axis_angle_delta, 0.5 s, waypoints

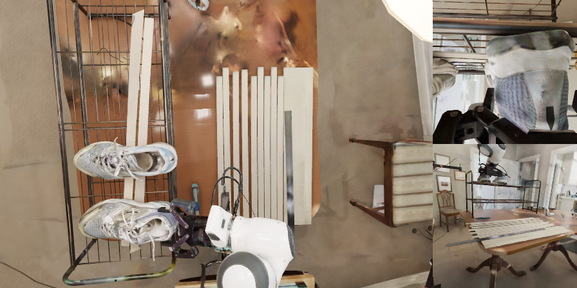R 505 324 377, -6 88 -48, -100 -6 1, 88. Camera 792 244 1122, -9 -9 -99, 0 -100 9

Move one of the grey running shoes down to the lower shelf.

position: -0.1 0.0 -0.4; rotation: -0.62 -0.30 -0.72 1.4; gripper: 4.5
